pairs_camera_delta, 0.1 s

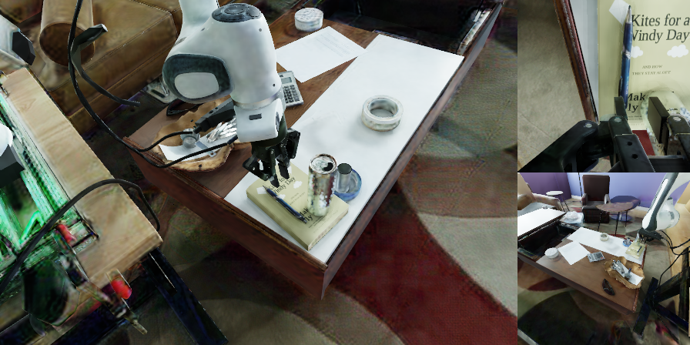R 43 10 721, 22 70 68, 74 -58 35, 25. Camera 716, -10 -61 -79

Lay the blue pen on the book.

position x=+3 y=-1 z=+1 rotation rx=+0.1 ry=+0.2 rz=-0.1
